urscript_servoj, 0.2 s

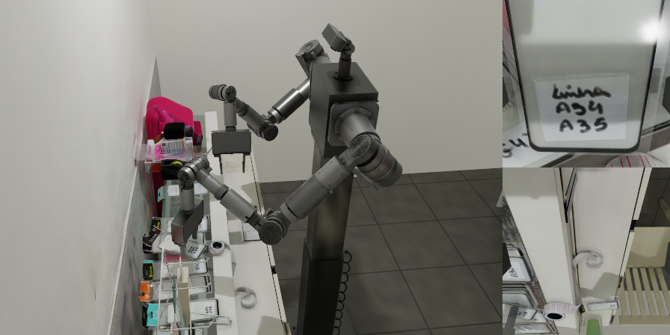R joints 149 -114 -99 -76 17 127 127, 409 21 342, 0 34 -94, -100 0 0, 80. L joints -134 -86 122 -82 -28 114 -9, 584 321 248, 4 -5 -100, -45 -89 2, 80. Camera 495 1559 1407, -9 -82 -56, -99 10 0
servoj([2.5991, -1.9894, -1.7314, -1.3242, 0.3033, 2.2226, 2.2148]) # right
rq_move(1) # right
servoj([-2.3426, -1.5019, 2.1371, -1.4278, -0.4937, 1.9810, -0.1586]) # left
rq_move(1) # left

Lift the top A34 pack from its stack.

servoj([2.5970, -1.9840, -1.7316, -1.3285, 0.3046, 2.2209, 2.2112]) # right
servoj([-2.3276, -1.5011, 2.1471, -1.4213, -0.4836, 1.9634, -0.1533]) # left
rq_move(0) # left
